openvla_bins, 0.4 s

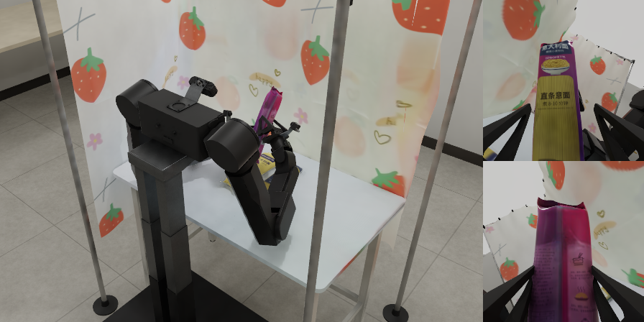R 96 -156 1912, -37 -86 35, 56 9 82, 77. L 35 -129 1936, 80 -31 -52, -56 -3 -83, 99. Camera 1225, 0 -83 -56

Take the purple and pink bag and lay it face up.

129 127 127 128 128 128 94 127 128 127 128 128 128 254
